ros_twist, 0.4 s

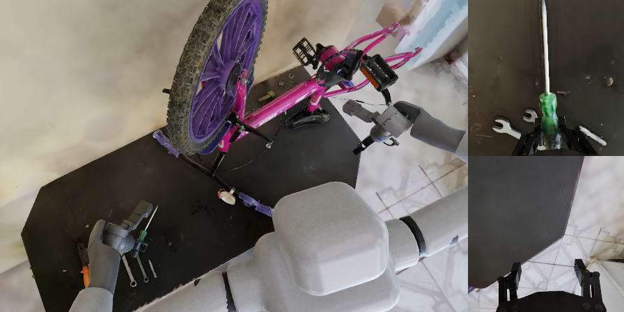R 317 -360 82, 11 -4 -99, 46 -88 9, 72. L 210 480 39, 3 0 -100, -62 -79 -2, 22. Camera 36 151 1221, 31 -5 -95, -28 -96 -3

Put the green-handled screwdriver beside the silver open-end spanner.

right_twist: {linear: {x: 0.000, y: 0.000, z: 0.000}, angular: {x: 0.00, y: 0.00, z: 0.00}}
right_gripper: {position: 0.072}
left_twist: {linear: {x: -0.117, y: 0.160, z: 0.000}, angular: {x: 0.00, y: 0.01, z: 1.18}}
left_gripper: {position: 0.000}
